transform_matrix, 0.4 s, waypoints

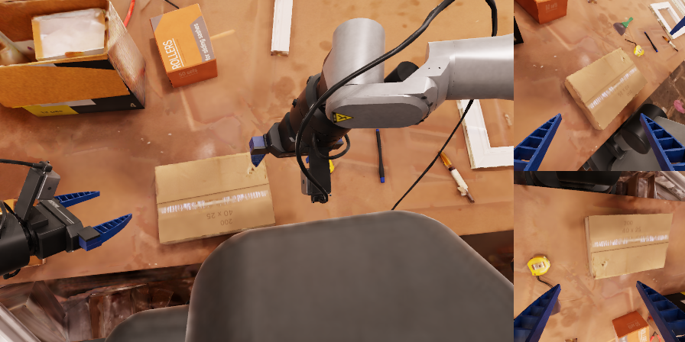R 304 -68 224, -9 25 -96, 0 97 25, 102. L 257 270 223, 32 -67 -67, -57 -70 42, 101. Camera 124 9 906, 23 -3 -97, -14 -99 0
right matrix: -0.996 -0.002 -0.091 0.304 -0.025 0.967 0.253 -0.068 0.087 0.254 -0.963 0.224; gripper: 0.102
left matrix: 0.754 -0.575 0.318 0.257 -0.251 -0.700 -0.669 0.270 0.607 0.424 -0.672 0.223; gripper: 0.101

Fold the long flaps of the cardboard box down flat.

right matrix: -0.996 -0.001 -0.085 0.307 -0.023 0.966 0.256 -0.083 0.082 0.257 -0.963 0.241
left matrix: 0.754 -0.571 0.326 0.257 -0.245 -0.704 -0.666 0.286 0.610 0.422 -0.671 0.239; gripper: 0.102
